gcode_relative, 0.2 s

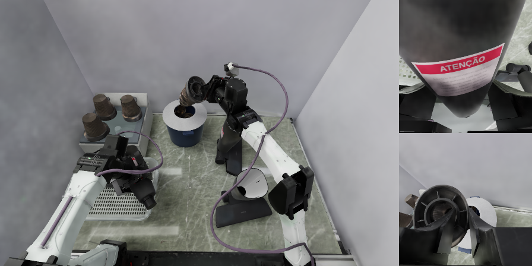R 574 33 371, 89 46 -4, 41 -82 -39, 24. L 235 254 187, 36 -11 -93, 52 -80 30, 82. Camera -60 33 867, 63 2 -78, 6 -100 2

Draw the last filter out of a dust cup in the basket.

T1 G91 G1 X-0.2 Y0.2 Z-0.5 A0.0 B0.0 C0.0 S0.0
T2 G91 G1 X-7.0 Y24.8 Z-4.5 A2.6 B3.7 C11.0 S41.1
